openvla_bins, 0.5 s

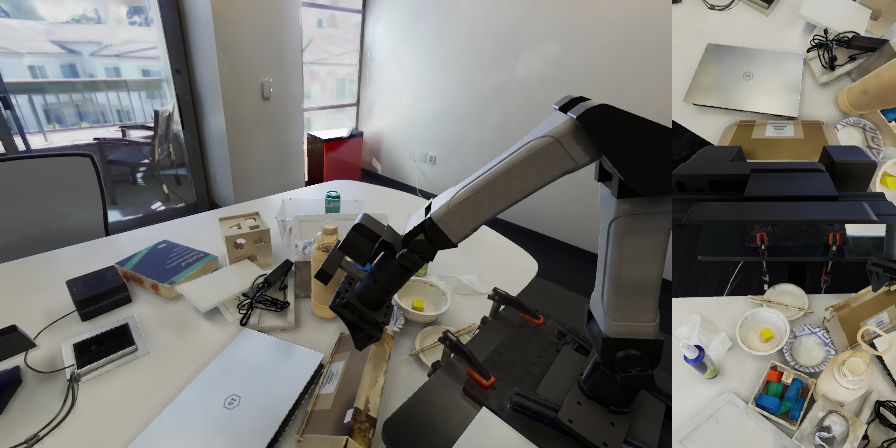R 51 211 601, -46 70 54, 32 -44 84, 35. Camera 637, 3 -88 -47

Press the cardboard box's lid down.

128 127 128 126 127 129 124
